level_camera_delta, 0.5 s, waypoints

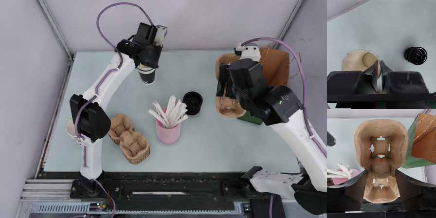R 210 595 440, 3 51 86, 100 -1 -3, 68. L -52 711 640, 28 72 63, 91 1 -42, 7. Camera 957, -2 86 50, 100 3 0

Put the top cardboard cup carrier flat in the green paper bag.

R501504507500502499497 L562530521505508497496
